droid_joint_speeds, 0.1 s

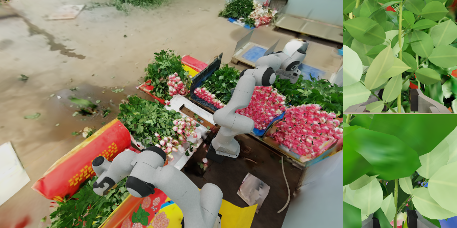R joints -87 47 -40 -71 30 107 23, -284 -964 346, 1 0 -100, -97 24 -1, 26. L joints -5 47 10 -104 1 152 -30, 641 348 89, 3 14 -99, 97 -25 0, 27. Camera 96 419 1251, 28 -55 -79, -89 -45 0

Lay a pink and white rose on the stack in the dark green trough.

[0.01, -0.03, -0.02, 0.01, -0.03, -0.03, -0.01, 0.66, -0.01, -0.06, 0.01, -0.02, 0.01, -0.04, 0.00, 0.65]
